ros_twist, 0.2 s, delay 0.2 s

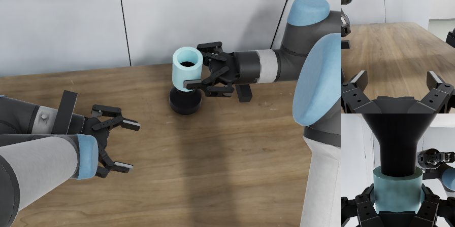R 623 -29 127, -5 99 10, -100 -5 -2, 60. L 464 100 101, -20 -93 -29, -98 21 0, 85. Camera 114 57 828, 50 -5 -86, -10 -100 0

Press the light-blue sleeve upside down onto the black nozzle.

right_twist: {linear: {x: 0.002, y: -0.027, z: 0.012}, angular: {x: 0.00, y: 0.00, z: 0.02}}
right_gripper: {position: 0.085}
left_twist: {linear: {x: 0.000, y: 0.000, z: 0.000}, angular: {x: 0.00, y: 0.00, z: 0.00}}
left_gripper: {position: 0.085}
